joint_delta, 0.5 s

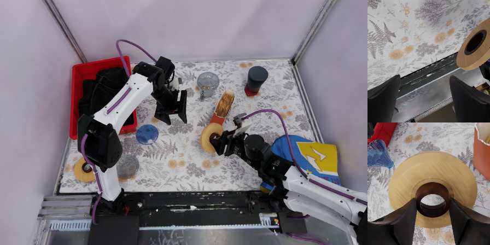R joints 46 50 18 11 8 26, 219 -88 146, 75 57 -33, 46 -81 -37, 44. L joints -28 110 103 -74 25 -21, 284 64 184, -4 -42 -91, -14 -90 42, 67. Camera -110 27 892, 48 1 -88, -1 -100 -2

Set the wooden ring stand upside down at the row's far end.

R503622627207511521456 L417445392536208454499
